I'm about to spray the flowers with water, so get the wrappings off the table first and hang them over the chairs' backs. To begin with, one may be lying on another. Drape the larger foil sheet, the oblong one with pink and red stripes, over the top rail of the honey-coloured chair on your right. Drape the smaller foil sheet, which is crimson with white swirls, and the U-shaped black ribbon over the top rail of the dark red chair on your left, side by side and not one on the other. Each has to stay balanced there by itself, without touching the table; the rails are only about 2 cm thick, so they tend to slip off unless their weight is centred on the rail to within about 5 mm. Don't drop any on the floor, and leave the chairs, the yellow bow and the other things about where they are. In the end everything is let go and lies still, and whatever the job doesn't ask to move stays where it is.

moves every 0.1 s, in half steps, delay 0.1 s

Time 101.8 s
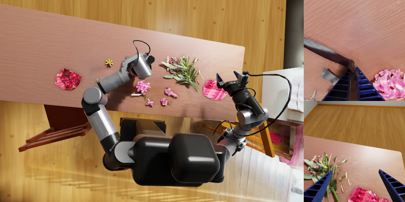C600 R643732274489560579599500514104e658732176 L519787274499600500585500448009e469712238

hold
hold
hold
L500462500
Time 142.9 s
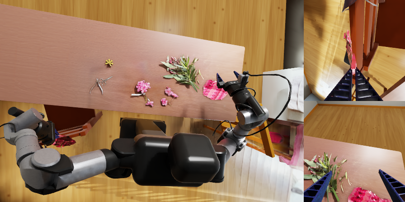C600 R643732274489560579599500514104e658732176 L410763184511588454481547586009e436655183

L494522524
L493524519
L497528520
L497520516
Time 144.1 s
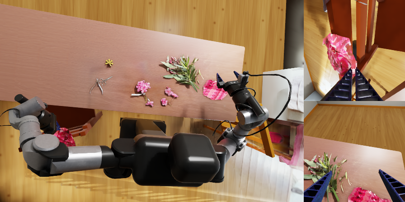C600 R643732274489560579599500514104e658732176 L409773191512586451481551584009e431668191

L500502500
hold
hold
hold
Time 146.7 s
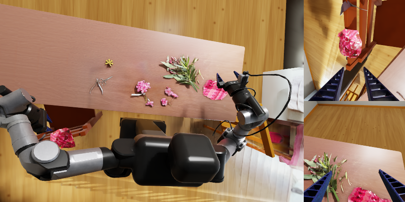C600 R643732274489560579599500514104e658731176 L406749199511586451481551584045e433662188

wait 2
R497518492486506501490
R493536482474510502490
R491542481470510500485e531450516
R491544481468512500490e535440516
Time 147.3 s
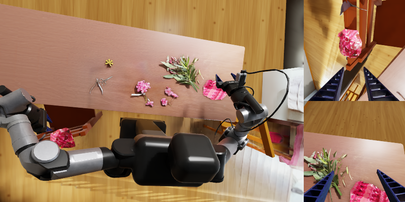C600 R642737272492569572600503508093e660728179 L406749199511586451481551584045e433662188

R493544480466512500485
R491544481468512502490
R491542481468512502485e514454529
R491544479468510502490e516448527
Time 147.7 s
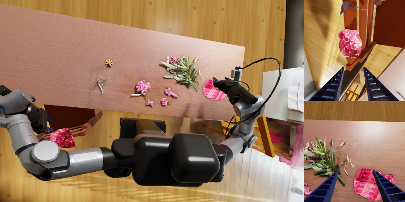C600 R640746268497584555600505498075e664720184 L406749199512586451481551584045e433662188

R497544480468512500485
R493544478466512500490
R491542481468512502485e495470540
R489544481468512502490e496468536
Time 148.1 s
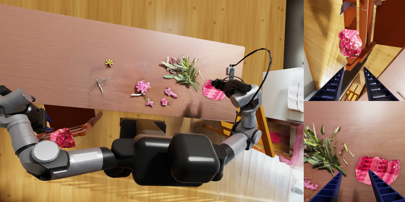C600 R638755263499594534599505488057e664713191 L406749199512586451481551584045e433662188

R497540482470512500485
R495532484474510500490
R493526486480508501494e494482522
R495514492490504501500e505470510
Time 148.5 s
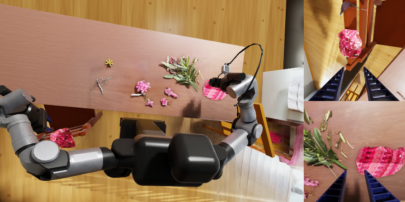C600 R637762259500599515598503480041e662710198 L406749199512586451481551584045e433662188

R504512496492504499490
R500514494490504501490
R495514492490504501494
R496510494490504501500e503472510
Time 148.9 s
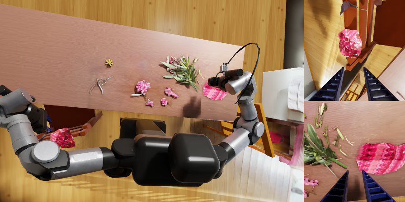C600 R637765258500600508597501477031e662707200 L406749199512586451481551584045e433662188

R496510496492504501500e505464510
R506508496492504499500
R500512494492502501500
R498508496
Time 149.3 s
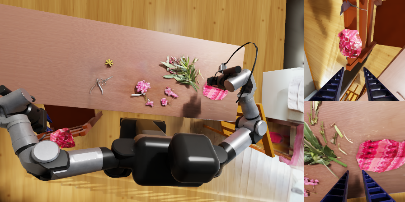C600 R636767257500600502597500475031e662703202 L406749199512586451481551584045e433662188

R498504498e502480504
Re504478502
R504498500
hold
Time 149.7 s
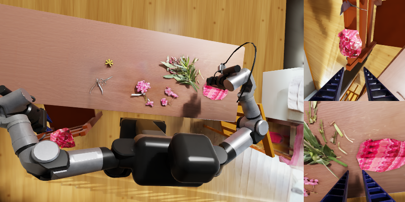C600 R636768257500600500597500475031e662701202 L406749199512586451481551584045e433662188

hold
hold
hold
R504526496498502500500
R508544493
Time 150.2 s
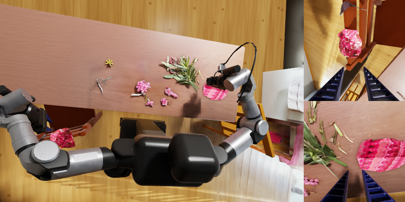C600 R636768257500600501597500474031e662701202 L406749199512586451481551584045e433662188

R507550489
R503534492e504496498
R502528496e502490500
R506522500
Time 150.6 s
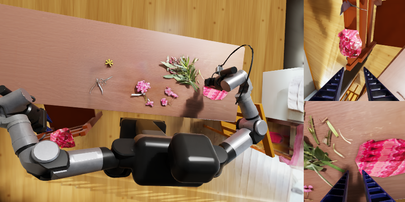C600 R637777255499600500596501474031e663703201 L406749199511586451481551584045e433662188

R502522500
R500518500
R498516498
R500514498
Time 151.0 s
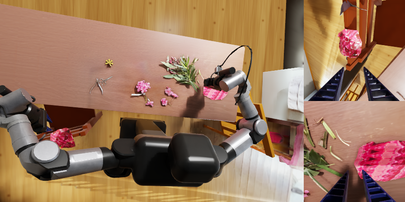C600 R637780255500600500596500474031e663703201 L406749199511586451481551584045e433662188

R500514498
R500514500e498496506
R500514500e498494506
R502506500
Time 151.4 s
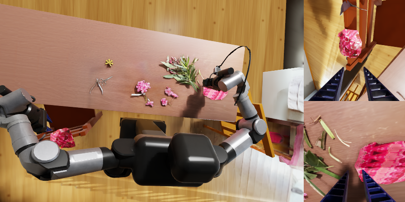C600 R637783255500600500596500474031e663703201 L406749199511586451481551584045e433662188

hold
hold
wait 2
R500504502
R500508502
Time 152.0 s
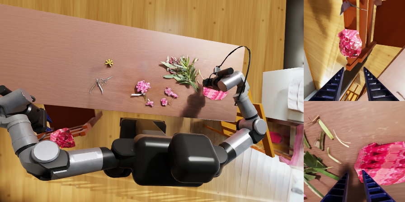C600 R637784255500600500596500474031e663703201 L406749199511586451481551584045e433662188

R500512500
R498514500
R500514498
R500512498
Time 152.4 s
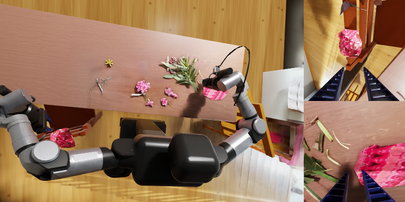C600 R637785256500600500596500474031e662704201 L406749199511586451481551584045e433662188

R500514498
R498516498
R498514498
R500500500
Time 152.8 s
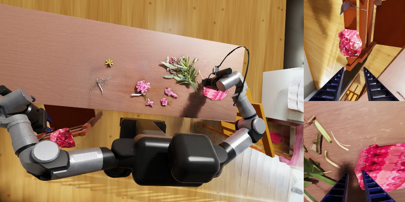C600 R637787256500600500596500474031e662705201 L406749199511586451481551584045e433662188

hold
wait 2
R500502500500500500469
R500502500500500500470
R498502500500500500482
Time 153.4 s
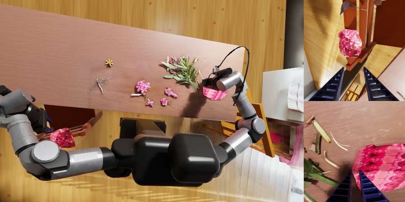C600 R638787256500600500596500474014e662705201 L406749199511586451481551584045e433662188

R498502498500500500491
R498502498500500500491
R498502498500500500491
R500502500
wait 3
R510458495
R519414491
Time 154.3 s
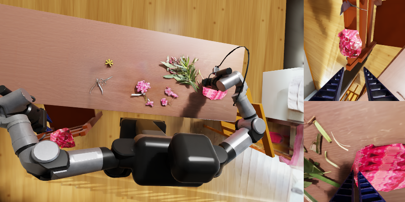C600 R637786255500600499596500474010e663703201 L406749199511586451481551584045e433662188

R532388498
R532392496
R541398489
R551404486
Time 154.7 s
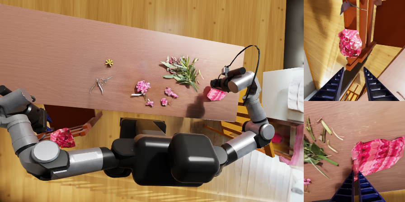C600 R643766252499600499596500474009e666694197 L406749199511586451481551584045e433662188

R563410482
R569414479
R567412479e510438465
R561408482e504440472
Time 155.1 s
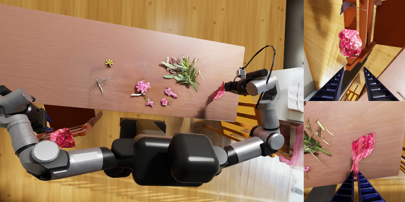C600 R655749248499600499597500474009e669684191 L406749199511586451481551584045e433662188

R553402484
R541398485
R533392490
R534390492
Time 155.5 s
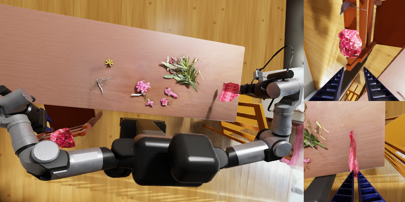C600 R665730244500600499597500475009e669674188 L406749199511586451481551584045e433662188

R526434494
R514470497e494476494
R506492498
R502498498
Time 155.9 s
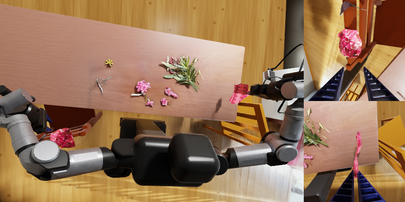C600 R668719244500600500597500474009e666665187 L406749199511586451481551584045e433662188

hold
hold
hold
hold
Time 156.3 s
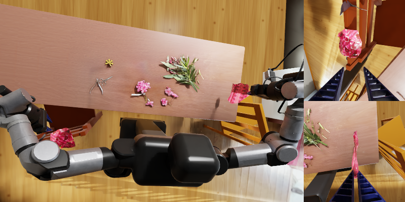C600 R669719244500600500596500474009e666665187 L406749199511586451481551584045e433662188

hold
hold
hold
hold
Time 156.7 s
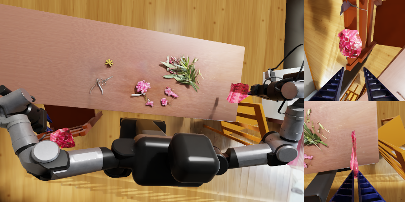C600 R669719244500600500596500474009e666665187 L406749199511586451481551584045e433662188

hold
hold
hold
hold
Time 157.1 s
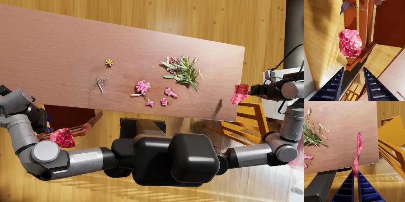C600 R669719244500600500596500474009e666665187 L406749199511586451481551584045e433662188

hold
hold
hold
hold
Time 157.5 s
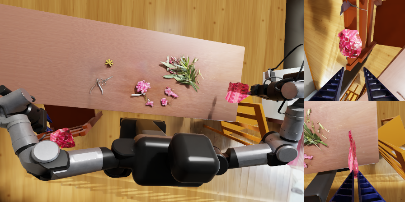C600 R669719244500600500596500474009e666665187 L406749199511586451481551584045e433662188

hold
hold
hold
hold
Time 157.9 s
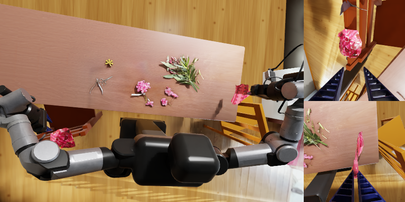C600 R669719244500600500596500474009e666665187 L406749199511586451481551584045e433662188

hold
hold
hold
hold
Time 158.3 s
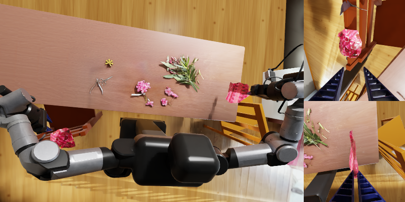C600 R669719244500600500596500474009e666665187 L406749199511586451481551584045e433662188

hold
hold
hold
hold
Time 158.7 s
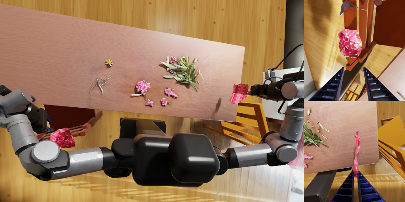C600 R669719244500600500596500474009e666665187 L406749199511586451481551584045e433662188

hold
hold
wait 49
R523488482507498489492
R546478467516496477492
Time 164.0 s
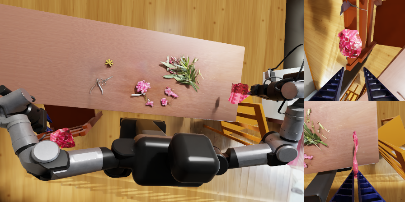C600 R670718243501600501597499474009e667665185 L406749199511586451481551584045e433662188

R534482476513496481492
R530484476511494481492
R546478469516494477492
R536482473513496483492
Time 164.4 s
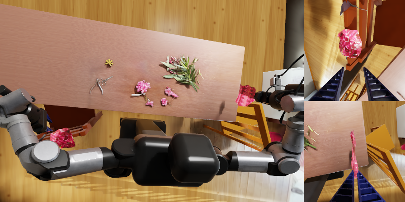C600 R678714237516598511596487476009e669663174 L406749199511586451481551584045e433662188

R530482476505490484492
R542476467501484480492
R534480474501490486492
R532480474495486488492
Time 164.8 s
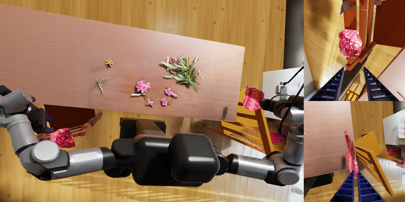C600 R686710230527595516595476482009e669663163 L406749199511586451481551584045e433662188

R544472465491478485492
R534478470495484488492
R532478472493484488492
R544472465491478485492
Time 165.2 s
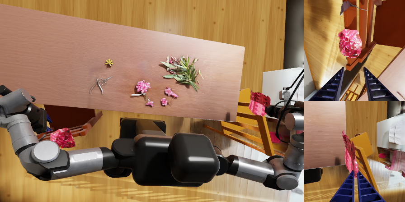C600 R693706224534593515594466496009e668662158 L406749199511586451481551584045e433662188

R534478472493486488492
R534480470493488488492e488482469
R546476465491480485492e481478461
R544476463493484486492
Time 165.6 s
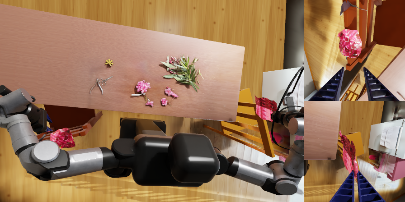C600 R701701218540590515590458511009e667661153 L406749199511586451481551584045e433662188

R544482467493486488492
R552480464491484487492
R546486467493488490492e480480467
R548490469498496496492e478474473
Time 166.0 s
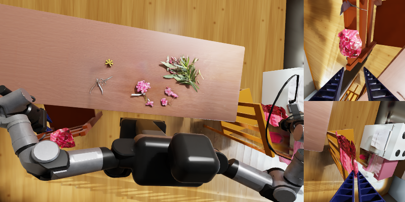C600 R711697210547587515584451525009e664659146 L406749199511586451481551584045e433662188

R558488464
R552490468
R552494468
R560494466
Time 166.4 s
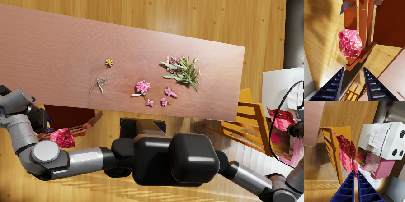C600 R721695204547587515583450526009e662656143 L406749199511586451481551584045e433662188

R560494466e492488499
R537498479e492486501
R531496480
R531496484
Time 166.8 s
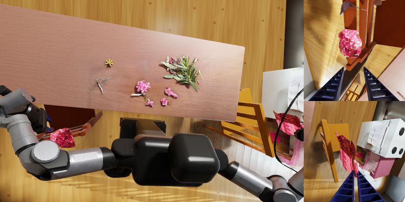C600 R731694199548587515583450526009e661655143 L406749199511586451481551584045e433662188

R531498484
R523500488
R519500491
R518502493
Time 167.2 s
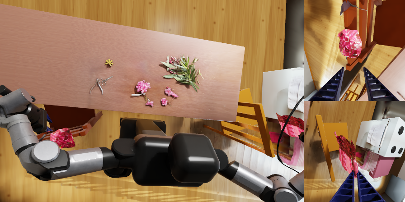C600 R736693196548587515583450525009e661655143 L406749199511586451481551584045e433662188

R514502495
R512500495
R512500495
R512500495
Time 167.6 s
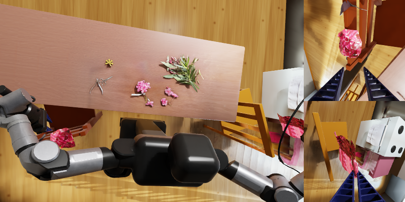C600 R738693195548587515583450525008e662656144 L406749199511586451481551584045e433662188

R512502495
R508502497
R504502500
hold
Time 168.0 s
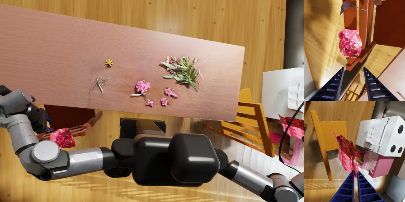C600 R740693194548587515583450525008e662656144 L406749199511586451481551584045e433662188

hold
R498532500
R496560500498498500492
R494564496
R494564498
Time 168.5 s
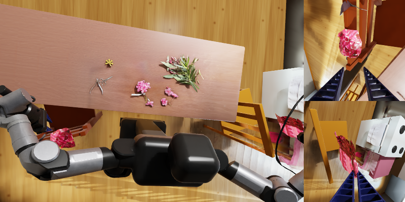C600 R740700194548587515583450526008e661656142 L406749199511586451481551584045e433662188

R494570498498500504492
R492570497498500506492
R480564493498500506492
R467562488498500506492
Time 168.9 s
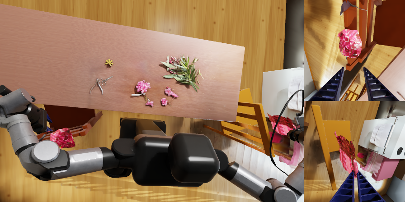C600 R738713194546588514584452527008e661658139 L406749199511586451481551584045e433662188

R473544492
R463534488498500506493
R449534485498500506493
R459526487
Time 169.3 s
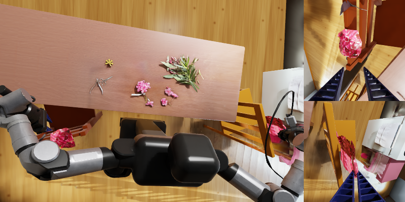C600 R731722191542590513586456527008e659658135 L406749199511586451481551584045e433662188

R459526487500498498493
R449532483502500494493
R457528487
R457532489502498496493
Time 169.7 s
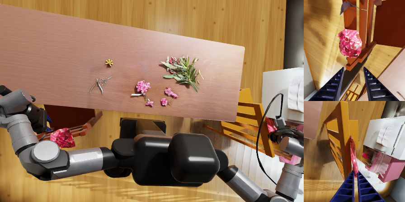C600 R722728189544589513585454527008e654657128 L406749199511586451481551584045e433662188

R453538485503500490493
R459532487
R463534490
R465538488
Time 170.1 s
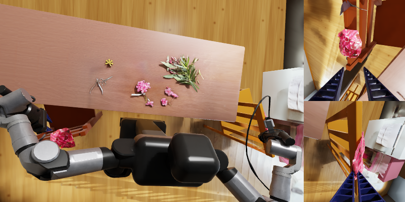C600 R715734186548587515582450527008e650657123 L406749199511586451481551584045e433662188

R471532490
R480528493
R483530493
R479532491e494492500
